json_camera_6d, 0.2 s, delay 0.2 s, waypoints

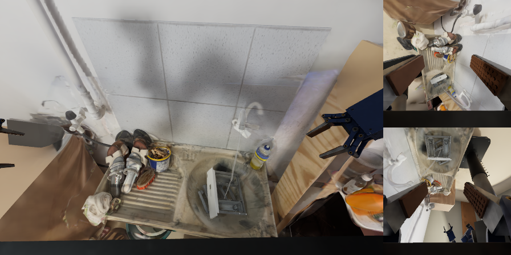R 345 48 457, -52 55 65, 2 77 -64, 62. L -472 59 446, 8 22 97, 10 -97 21, 75. Base. Camera 905, 0 -71 -71
{"right": {"position": [0.345, 0.048, 0.457], "rotation": [0.855, 0.319, 0.409, 0.019, 0.768, -0.640], "gripper": 0.062}, "left": {"position": [-0.472, 0.059, 0.446], "rotation": [-0.992, -0.082, 0.098, 0.101, -0.973, 0.208], "gripper": 0.075}, "base": [0.000, 0.000, 0.000]}

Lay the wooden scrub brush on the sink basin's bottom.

{"right": {"position": [0.275, 0.069, 0.487], "rotation": [0.630, 0.761, 0.155, -0.268, 0.400, -0.876], "gripper": 0.060}, "left": {"position": [-0.451, 0.074, 0.494], "rotation": [-0.905, 0.424, 0.041, -0.379, -0.846, 0.374], "gripper": 0.075}, "base": [0.000, 0.000, 0.001]}
